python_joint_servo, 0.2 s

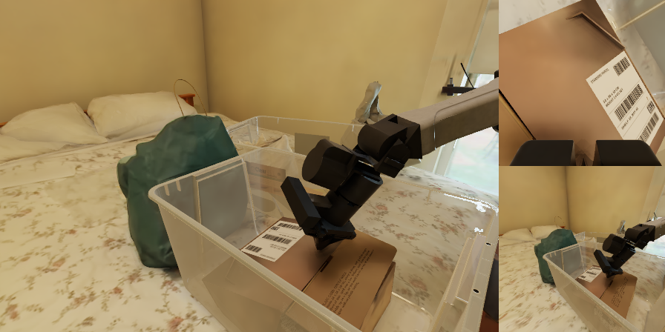R joints 53 127 107 -46 11 -14, 324 368 73, 39 21 -90, 85 -45 26, 0. Camera 107 766 449, 67 -61 -42, -67 -74 0
arm.servo_j([0.934, 2.213, 1.875, -0.806, 0.185, -0.238])
arm.gripper.move(0.000)

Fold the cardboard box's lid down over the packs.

arm.servo_j([0.932, 2.215, 1.874, -0.807, 0.187, -0.238])
